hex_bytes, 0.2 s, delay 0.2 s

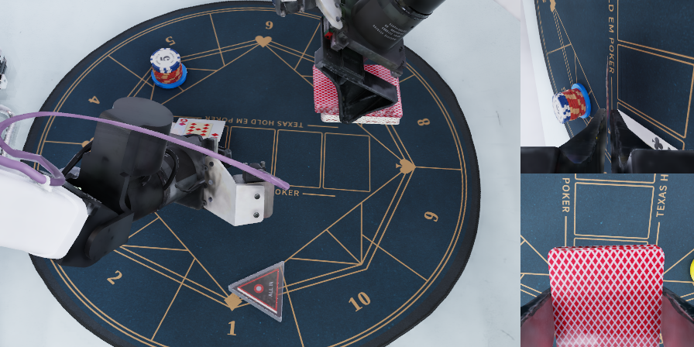R 92 589 512, -56 83 -1, 2 2 100, 63. L -78 665 492, 51 51 69, -6 82 -57, 0. Camera 731, 0 83 56, 100 0 0

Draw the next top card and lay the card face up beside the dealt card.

8008008008008008005827FA80A803800800800FFF
